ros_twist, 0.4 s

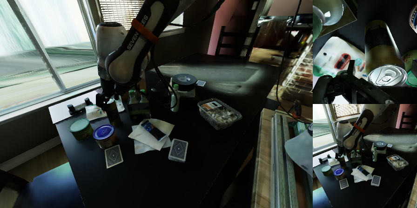R 723 197 120, 29 8 -95, -26 96 0, 89. Camera 249 431 463, 51 -63 -59, -80 -60 -4

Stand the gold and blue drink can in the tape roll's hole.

twist: {linear: {x: 0.000, y: 0.001, z: 0.000}, angular: {x: 0.00, y: 0.00, z: 0.00}}
gripper: {position: 0.088}
